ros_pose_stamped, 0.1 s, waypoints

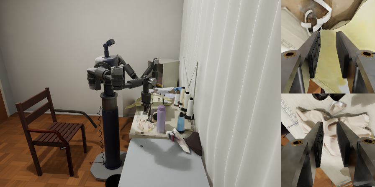R 417 -295 141, 0 24 -97, 78 -60 -15, 17. L 459 425 138, -3 3 -100, 66 -75 -5, 21. Camera 531 -1772 849, -10 93 -34, 99 11 0
right_pose: {position: {x: 0.4168, y: -0.2947, z: 0.1412}, orientation: {x: -0.894, y: -0.432, z: -0.051, w: 0.111}}
right_gripper: {position: 0.0175}
left_pose: {position: {x: 0.4589, y: 0.4254, z: 0.1382}, orientation: {x: -0.935, y: -0.355, z: 0.009, w: 0.021}}
left_gripper: {position: 0.0207}

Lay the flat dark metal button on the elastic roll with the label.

right_pose: {position: {x: 0.4142, y: -0.3576, z: 0.0967}, orientation: {x: -0.833, y: -0.550, z: -0.034, w: 0.047}}
right_gripper: {position: 0.0182}
left_pose: {position: {x: 0.4590, y: 0.4255, z: 0.1382}, orientation: {x: -0.935, y: -0.354, z: 0.012, w: 0.022}}
left_gripper: {position: 0.0221}
